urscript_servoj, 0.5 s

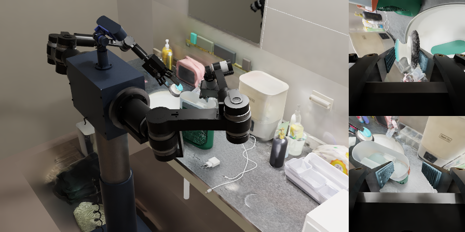R joints 9 47 -102 82 57 23, 511 -80 298, 50 41 -76, 64 -77 0, 61. L joints 13 12 -95 53 -44 -25, 542 288 194, 43 -61 -67, -31 60 -74, 44. Camera -590 -1270 1310, 49 67 -56, 81 -59 0
servoj([0.1499, 0.8126, -1.7807, 1.4399, 0.9883, 0.4031]) # right
rq_move(70) # right
servoj([0.2330, 0.2039, -1.6547, 0.9194, -0.7646, -0.4345]) # left
rq_move(124) # left

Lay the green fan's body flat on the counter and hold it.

rq_move(73) # right
servoj([0.3193, 0.3268, -1.5682, 1.0703, -0.6746, -0.6732]) # left
rq_move(155) # left
